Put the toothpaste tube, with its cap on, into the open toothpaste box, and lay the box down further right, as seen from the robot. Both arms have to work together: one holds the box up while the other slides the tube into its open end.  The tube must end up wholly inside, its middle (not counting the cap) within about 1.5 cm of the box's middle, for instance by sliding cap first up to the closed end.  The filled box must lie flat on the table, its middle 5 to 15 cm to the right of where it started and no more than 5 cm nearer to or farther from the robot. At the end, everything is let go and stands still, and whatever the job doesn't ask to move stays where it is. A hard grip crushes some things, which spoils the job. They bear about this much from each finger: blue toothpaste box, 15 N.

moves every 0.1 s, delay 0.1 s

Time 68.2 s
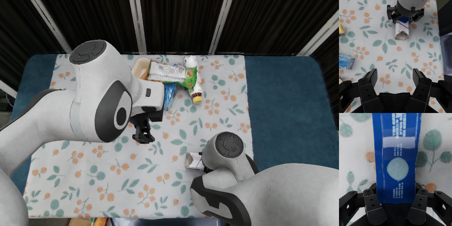C570 R538718278500600500486500401052e555560221 L489659296527595487491489401062e436552200

hold
hold
R499500501500500500522
R499500501500500500522
R499501500500500500519
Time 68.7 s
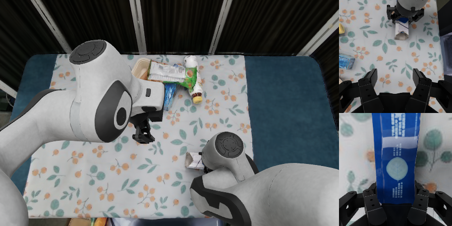C570 R537718278500600500487500401059e555560222 L489659296527595487491489401062e436552200

R500501499500500499510
hold
hold
hold
hold
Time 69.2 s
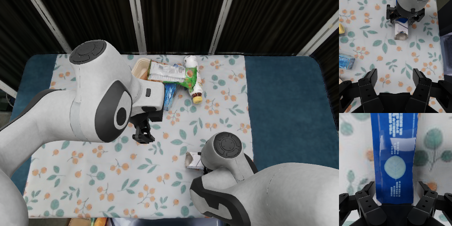C570 R537718278500600500487500401073e554560220 L489659296527595487491489401062e436552200

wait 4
R500490499
R500480499
R500466499
R500460499
R500458499
R499459498
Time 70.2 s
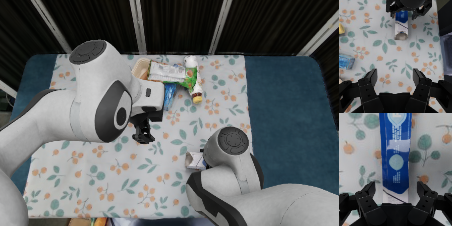C570 R538703279501600501487501401073e553554207 L489659296527595487491489401062e436552200

R499468498
R500475498
R500489499
R500497500
R499502501
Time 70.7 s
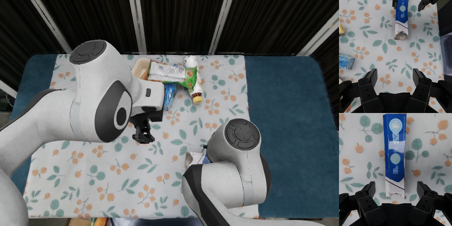C570 R538690278501600500487501401073e550551191 L489659296527595487491489401062e436552200

R499502501
hold
hold
hold
hold
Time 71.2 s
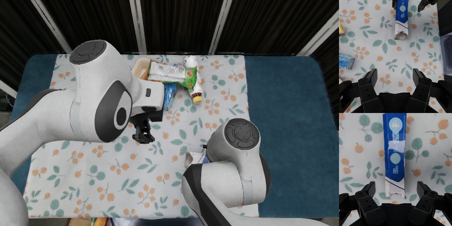C570 R537690278500600500487500401073e550551192 L489659296527595487491489401062e436552200

hold
hold
hold
hold
hold
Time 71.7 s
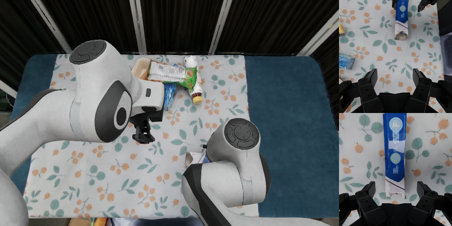C570 R537690278500600500487500401073e550551192 L489659296527595487491489401062e436552200

hold
hold
hold
hold
hold
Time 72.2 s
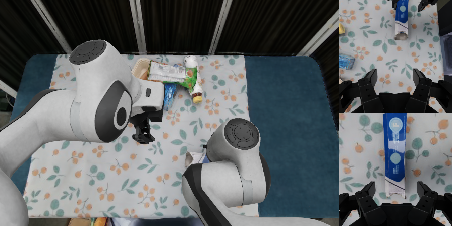C570 R537690278500600500487500401073e550551192 L489659296527595487491489401062e436552200

done
